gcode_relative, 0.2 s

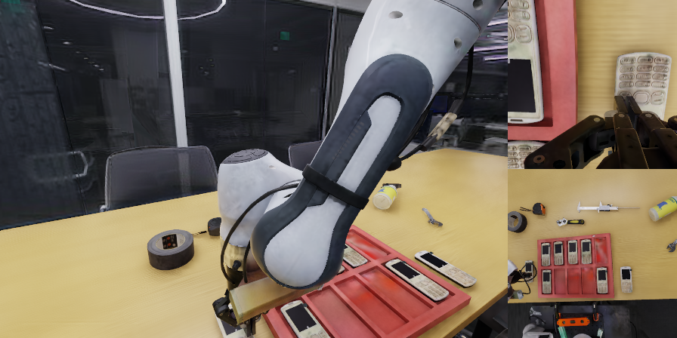R 392 315 34, -1 -2 -100, -1 100 -2, 3. Camera 67 458 473, 86 -40 -31, -42 -91 0

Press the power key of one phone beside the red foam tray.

G91 G1 X0.0 Y0.0 Z0.0 A0.0 B0.0 C0.0 S0.0
